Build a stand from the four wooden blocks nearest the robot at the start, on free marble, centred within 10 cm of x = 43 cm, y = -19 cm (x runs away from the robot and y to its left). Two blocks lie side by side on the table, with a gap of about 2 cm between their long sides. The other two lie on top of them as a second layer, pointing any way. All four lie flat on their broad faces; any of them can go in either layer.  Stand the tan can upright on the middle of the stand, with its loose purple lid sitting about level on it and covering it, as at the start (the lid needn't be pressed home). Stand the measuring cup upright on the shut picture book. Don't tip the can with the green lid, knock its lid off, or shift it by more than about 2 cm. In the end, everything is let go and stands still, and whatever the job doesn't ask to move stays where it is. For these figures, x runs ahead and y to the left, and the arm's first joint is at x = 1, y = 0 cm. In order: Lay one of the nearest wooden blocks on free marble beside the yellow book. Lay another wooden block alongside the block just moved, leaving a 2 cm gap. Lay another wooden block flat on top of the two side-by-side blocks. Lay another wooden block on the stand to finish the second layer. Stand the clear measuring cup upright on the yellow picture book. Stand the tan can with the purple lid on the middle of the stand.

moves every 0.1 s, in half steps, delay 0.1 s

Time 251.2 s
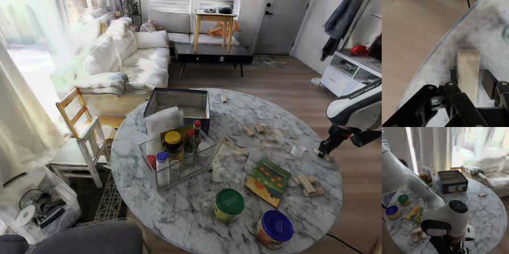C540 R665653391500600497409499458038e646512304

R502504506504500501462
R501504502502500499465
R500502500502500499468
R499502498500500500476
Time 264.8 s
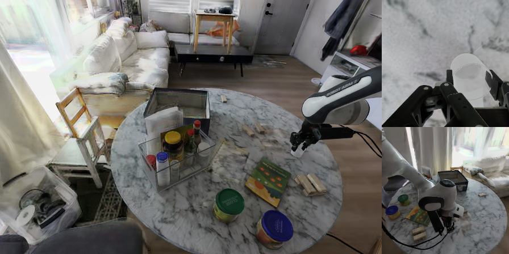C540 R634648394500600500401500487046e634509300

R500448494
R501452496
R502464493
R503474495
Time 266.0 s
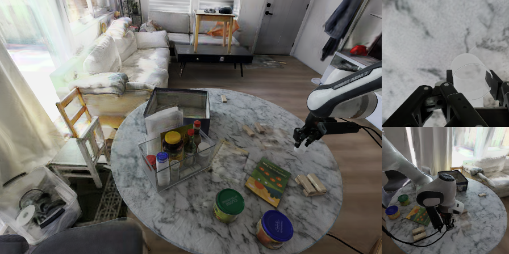C540 R634641392499600500401499486046e635506297

R501502504
R501502504
R501502504
R499502504
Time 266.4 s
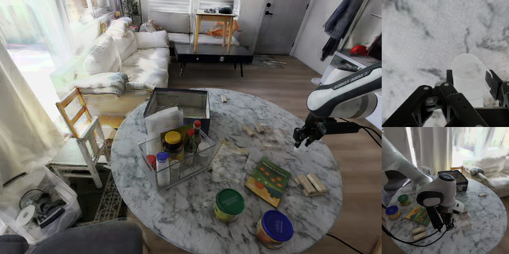C540 R634641393500600500401500487046e635506297

R499504504
R499504502
R501504502
R501504502
R480504483500506500490
R462504464500514500490
R443502442500520500490
R434498426500522500490
R434490420502524499490
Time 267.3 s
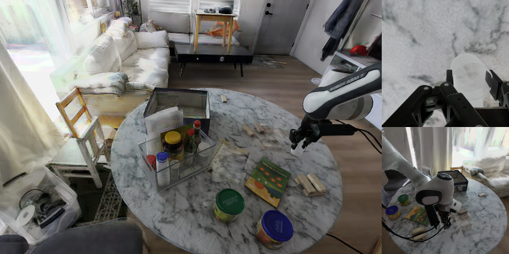C540 R628642389500600498400500494046e633505296

R437484417506526500490
R441480416506526500490
R445480414506526500490
R445480414507526502490
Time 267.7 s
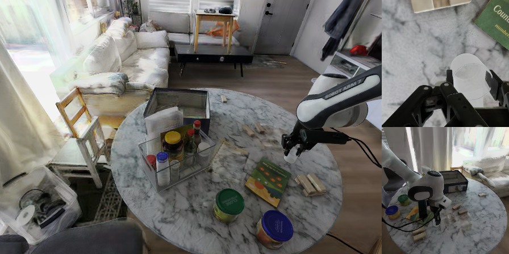C540 R617643379501600497400501506046e629502291

R445482414507526502490
R443484415507526502490
R443484415507526502490
R446486418507524502490
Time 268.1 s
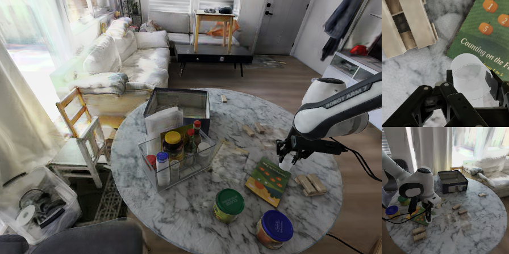C540 R607642369501600497402502520046e626499285

R452486425507522502490
R465486440507518502490
R474490449507516502490
R481492458507514504490
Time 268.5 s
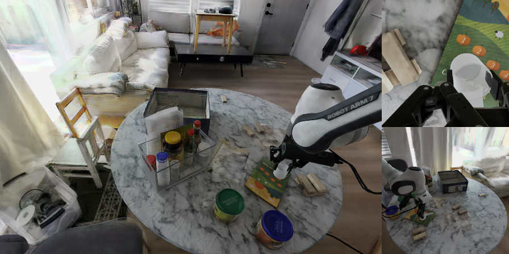C540 R598642359502600497405503530046e624497280

R485494463506512505490
R486494467506510505490
R487492472506508505490
R491492476506506505490
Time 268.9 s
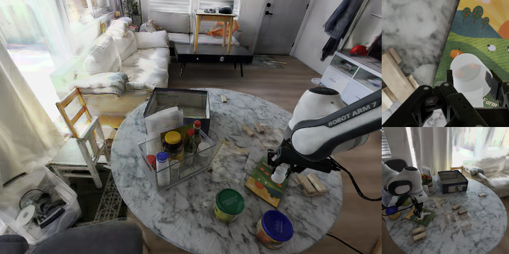C540 R596643355502600497406503535046e624496278

R494496481506504505490
R499500484506504505490
R500504487506502505490
R501506489506502505490
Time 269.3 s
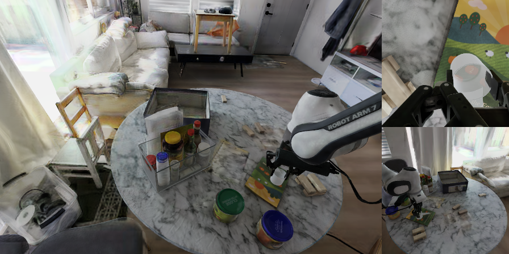C540 R594644354502600498407503537046e623496278

R499504490506502505490
R498502492506502505490
R498502492504502505490
R496502493504502505490
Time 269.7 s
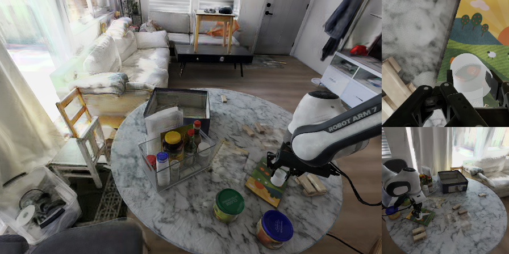C540 R595644353502600498407503537046e623496278

R496502493504502505490
R496500493
R496498493
R498496494
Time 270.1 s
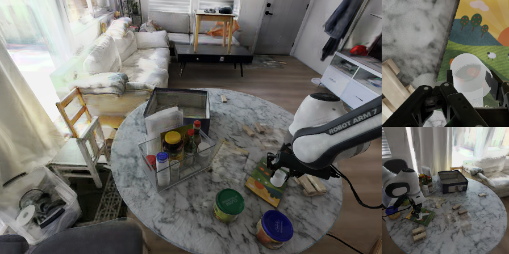C540 R594645353501600499408501538046e623496278

R499496496
R501496496
R501496498
R502496499
